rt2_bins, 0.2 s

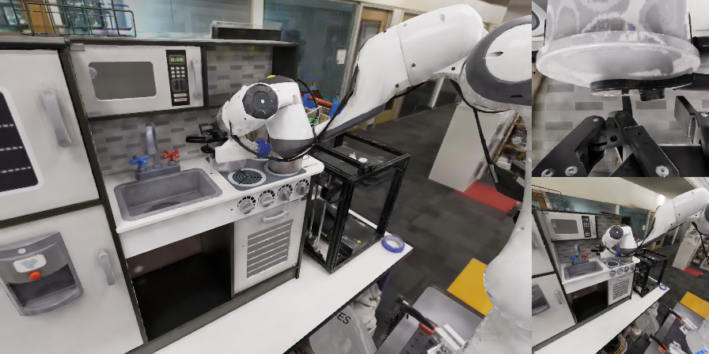R 794 126 640, 85 -19 -49, 22 97 1, 44. Camera 94 530 931, 66 -58 -49, -64 -77 5

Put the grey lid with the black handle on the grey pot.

0 117 131 133 128 128 128 119
